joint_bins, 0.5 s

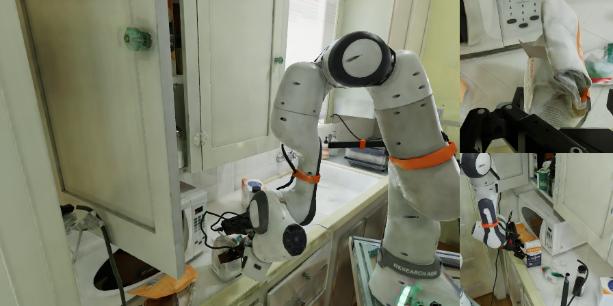R joints 2 21 8 -147 -122 132 -16, 472 -27 102, 60 -50 -62, -63 -77 2, 83. Camera 251 682 684, 30 -91 -30, -95 -31 0

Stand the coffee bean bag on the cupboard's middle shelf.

127 133 127 132 124 128 129 255
